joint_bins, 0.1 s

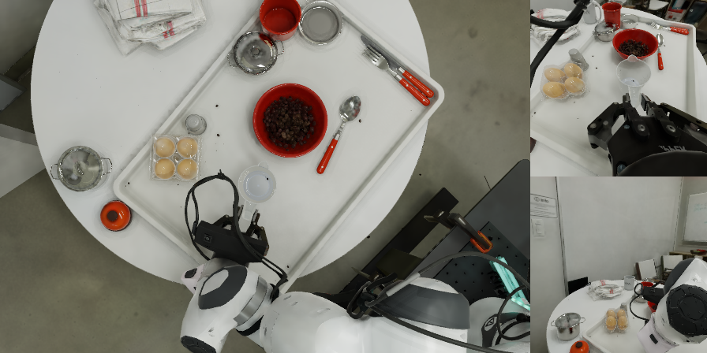R joints 32 45 1 -112 -64 127 -29, 517 175 80, 31 -64 -71, -90 -44 0, 24. Camera 511 130 1393, 3 -3 -100, -72 -69 0

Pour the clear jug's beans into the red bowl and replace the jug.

128 128 128 129 128 127 128 157
